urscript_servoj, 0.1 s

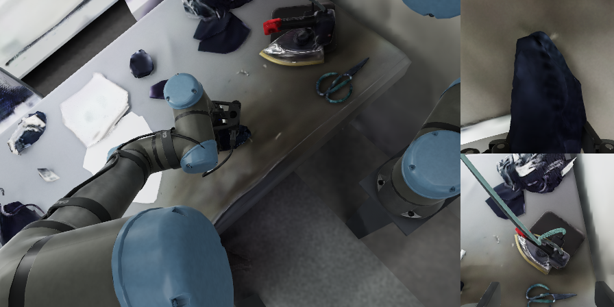R joints -73 -54 -111 -79 82 16, 374 -373 428, 48 -2 -88, -2 -100 2, 88. L joints -114 -109 -120 -36 90 106, 412 -24 20, 4 -4 -100, -76 65 -5, 59. Camera -1 -1 864, 39 -2 -92, -56 -80 -22
servoj([-1.2680, -0.9485, -1.9437, -1.3703, 1.4330, 0.2748]) # right
rq_move(0) # right
servoj([-1.9896, -1.9089, -2.0987, -0.6317, 1.5691, 1.8498]) # left
rq_move(84) # left

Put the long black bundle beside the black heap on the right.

servoj([-1.9909, -1.8741, -2.0852, -0.6727, 1.5725, 1.8486]) # left
rq_move(200) # left
